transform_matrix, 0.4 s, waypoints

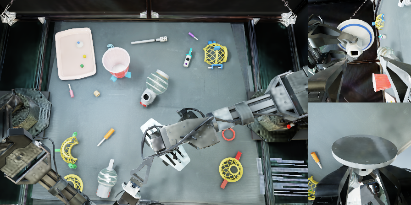R -142 -40 182, 0 2 -100, -75 -66 -1, 32. L -171 -9 161, 80 -60 0, 2 2 -100, 52. Camera -207 -15 934, 27 -1 -96, 0 -100 1
right matrix: 0.659 -0.752 -0.005 -0.142 -0.752 -0.659 0.017 -0.040 -0.016 -0.008 -1.000 0.182; gripper: 0.032
left matrix: -0.602 0.018 0.798 -0.171 -0.798 0.023 -0.603 -0.009 -0.030 -1.000 0.001 0.161; gripper: 0.052

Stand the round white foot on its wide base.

right matrix: 0.653 -0.758 -0.009 -0.143 -0.758 -0.653 0.008 -0.040 -0.012 0.002 -1.000 0.180; gripper: 0.000
left matrix: -0.610 0.002 0.793 -0.176 -0.793 -0.003 -0.610 -0.008 0.001 -1.000 0.003 0.173
